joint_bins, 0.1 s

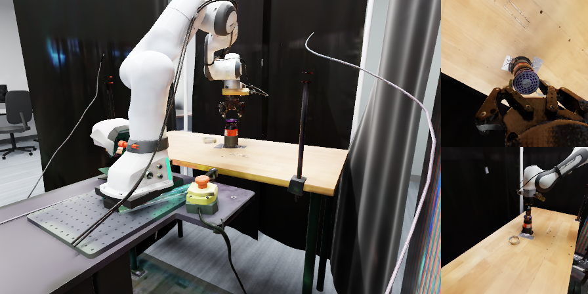R joints -21 38 36 -96 -26 127 -14, 671 114 146, 2 1 -100, -62 78 0, 66. Camera -517 -625 339, 80 55 -24, 57 -82 0

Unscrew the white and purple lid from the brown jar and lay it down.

128 128 128 128 128 128 128 79
